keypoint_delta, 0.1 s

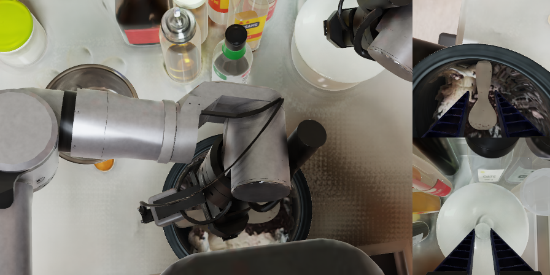R 236 813 334, -5 91 41, 99 -1 14, 27. L 0 853 37, -25 93 -26, -34 17 93, 42. Camera 956, 0 98 19, 100 0 0

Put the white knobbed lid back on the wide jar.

R500503501481498499516499504 L500500500498501505501499497
